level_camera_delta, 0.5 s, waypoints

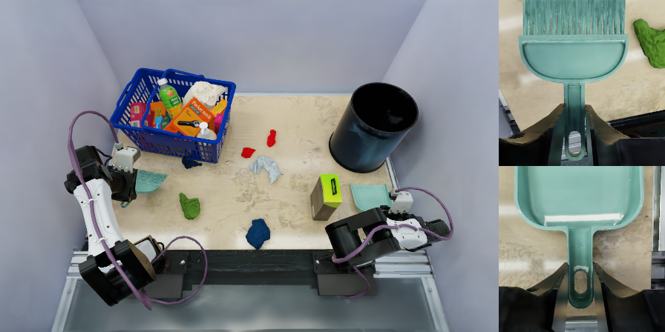R 458 929 292, 2 72 69, 100 -1 -1, 26. L -374 822 351, 10 90 43, 98 0 -22, 21. Camera 978, 1 88 48, 100 -1 0

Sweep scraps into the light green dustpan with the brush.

R494505506506497502475 L500500498499499500479
